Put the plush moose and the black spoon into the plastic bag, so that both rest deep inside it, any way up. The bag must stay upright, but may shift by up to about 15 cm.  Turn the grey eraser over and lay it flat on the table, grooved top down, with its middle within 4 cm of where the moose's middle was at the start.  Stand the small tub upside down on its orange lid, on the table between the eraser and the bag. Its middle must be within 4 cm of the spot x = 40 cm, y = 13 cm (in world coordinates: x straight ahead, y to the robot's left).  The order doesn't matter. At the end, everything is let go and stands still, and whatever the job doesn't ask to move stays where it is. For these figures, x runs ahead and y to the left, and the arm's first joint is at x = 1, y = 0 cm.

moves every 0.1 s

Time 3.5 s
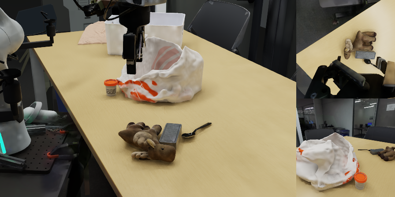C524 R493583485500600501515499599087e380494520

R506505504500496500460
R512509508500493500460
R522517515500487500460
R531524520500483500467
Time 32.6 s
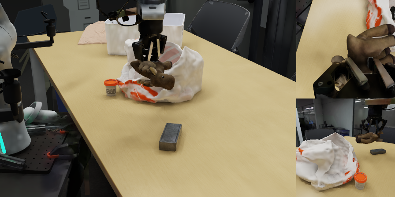C524 R502603549497600503566499575043e394494524

R510484550504508505490
R510484551504508505490
R510484551504508506490
R510484552504508506490
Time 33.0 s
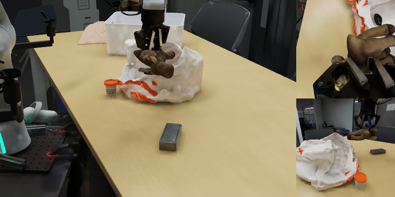C524 R504598562497600505571499570043e397494526

R510484552504508506490
R510484552505508506490
R510484552505508506490
R510484552505508506490
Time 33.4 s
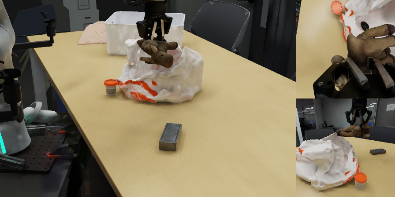C524 R506593575497600507577498564043e400494528

R510484552504508506490
R510484553504508506490
R509484554505508506490
R509484554505508507490
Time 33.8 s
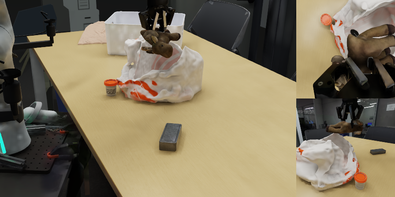C524 R508588588497600509581498558043e405495530

R509484551505507507490
R508488540504505506490
R507490536504505506490
R506491532504504506490
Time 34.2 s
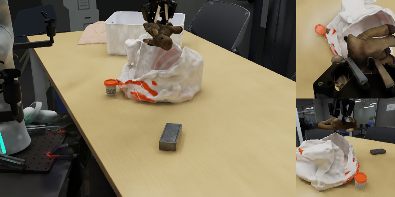C524 R510585598496599511584497554043e409497532

R505492530503504506490
R504492529503503506490
R503494524503503505490
R503495521503502505490
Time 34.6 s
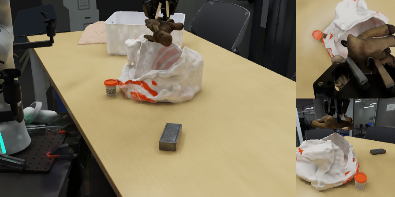C524 R511583604496599512586498551043e412497534

R502495518503502505490
R502495518502502505490
R501495518502502505490
R501495519502501505490
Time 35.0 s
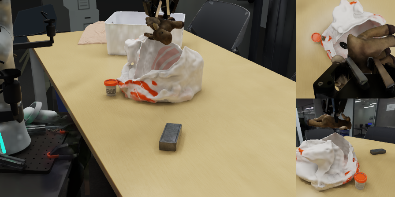C524 R511582606495599513587498549043e413498534

R502496517502501505490
R502497514502501505490
R502498511502501504490
R501498509502500504490
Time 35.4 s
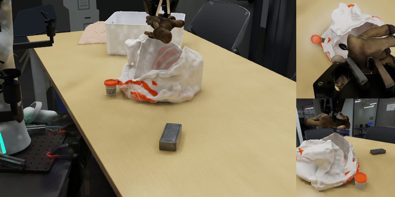C524 R512581608495599513587498548043e414498535

R500498508502500504490
R500498508502500504490
R500498508502500504490
R500499508502500504490
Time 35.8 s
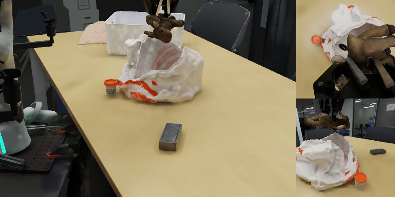C524 R512581609494599514587499549043e415499535

R501499506502500503490
R501500504
hold
hold
